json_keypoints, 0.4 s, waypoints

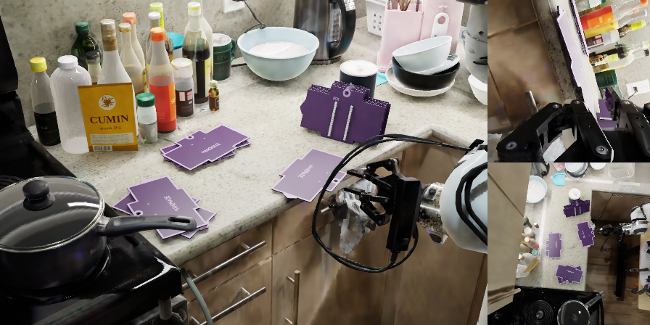R 481 -213 25, 98 17 -14, 18 -28 94, 31. Camera -243 638 764, 66 -52 -54, -62 -78 0
{"arm": {"points": [363.4, -233.3, 41.9, 475.9, -206.3, 1.2, 485.2, -220.6, 48.7]}}

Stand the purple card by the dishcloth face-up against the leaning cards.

{"arm": {"points": [371.3, -259.9, 7.1, 483.9, -218.7, -18.3, 484.4, -219.3, 31.4]}}
